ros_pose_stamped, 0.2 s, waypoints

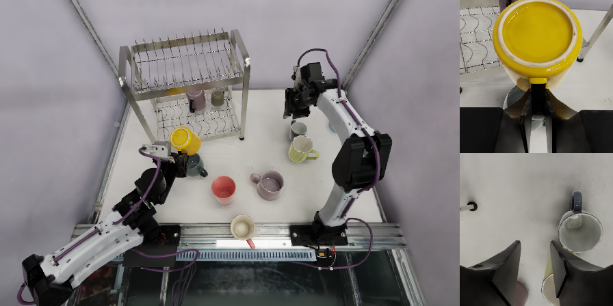R 437 -224 170, 51 17 -84, 8 -98 -16, 37. L 242 185 195, 97 -21 -13, -19 -97 16, 12. Camera -125 2 848, 50 2 -87, 0 -100 -2
right_pose: {position: {x: 0.4375, y: -0.2236, z: 0.1701}, orientation: {x: -0.960, y: -0.017, z: -0.267, w: 0.085}}
right_gripper: {position: 0.0365}
left_pose: {position: {x: 0.2418, y: 0.1849, z: 0.1948}, orientation: {x: 0.753, y: -0.019, z: 0.646, w: 0.124}}
left_gripper: {position: 0.0125}

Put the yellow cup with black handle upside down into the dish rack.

right_pose: {position: {x: 0.4215, y: -0.2516, z: 0.1401}, orientation: {x: -0.980, y: -0.093, z: -0.176, w: 0.016}}
right_gripper: {position: 0.0377}
left_pose: {position: {x: 0.2478, y: 0.2069, z: 0.1928}, orientation: {x: 0.737, y: -0.039, z: 0.674, w: 0.035}}
left_gripper: {position: 0.0000}
